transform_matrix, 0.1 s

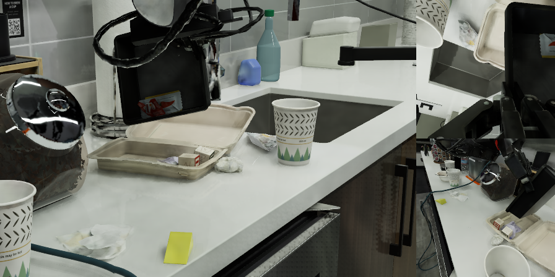R 617 486 212, 69 -13 -71, -2 98 -19, 8. Camera -592 232 366, 95 19 -25, 19 -98 0
matrix: -0.726 -0.017 0.687 0.617 -0.146 0.981 -0.130 0.486 -0.672 -0.195 -0.715 0.212; gripper: 0.008

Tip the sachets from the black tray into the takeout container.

matrix: -0.604 0.019 0.797 0.610 -0.175 0.972 -0.156 0.503 -0.777 -0.233 -0.584 0.191; gripper: 0.000
